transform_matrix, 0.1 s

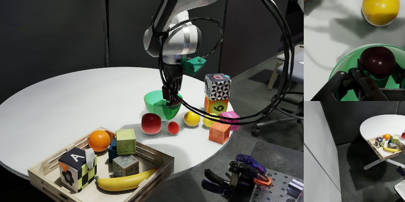R 530 -386 71, 0 0 -100, -4 100 0, 47. Camera 102 525 570, 44 -78 -44, -87 -49 0
matrix: -0.999 -0.043 0.003 0.530 -0.043 0.999 0.001 -0.386 -0.003 0.001 -1.000 0.071; gripper: 0.047

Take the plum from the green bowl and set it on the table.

matrix: -0.999 -0.043 0.003 0.528 -0.043 0.999 0.001 -0.385 -0.003 0.001 -1.000 0.074; gripper: 0.007
